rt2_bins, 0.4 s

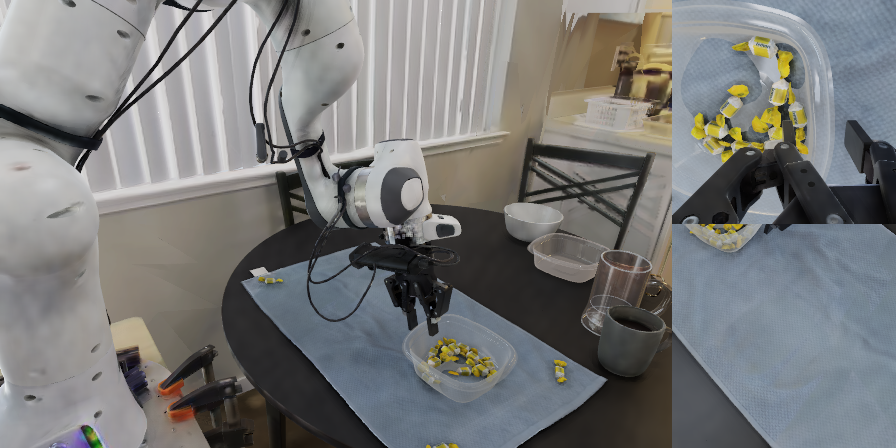R 552 -40 61, 4 -25 -97, -16 95 -25, 42. Camera 25 -525 572, 52 76 -40, 83 -56 0

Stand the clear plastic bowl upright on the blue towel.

0 127 136 169 128 128 128 109
